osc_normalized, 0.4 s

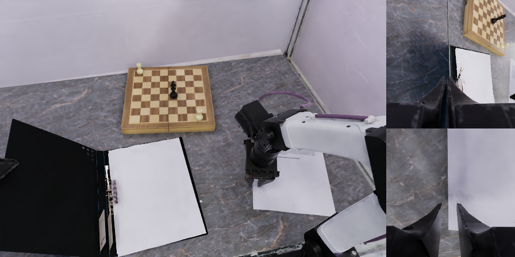R 224 -238 28, 24 -8 -97, -31 -95 0, 20. L 301 316 180, 85 -33 -40, 0 -76 65, 2. Camera -116 14 717, 62 -15 -77, -22 -98 1

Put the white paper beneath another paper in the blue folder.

[-0.032, -0.005, -0.033, -0.018, 0.029, -0.003, 0.55, 0.000, 0.000, 0.000, 0.000, 0.000, 0.000, 1.00]
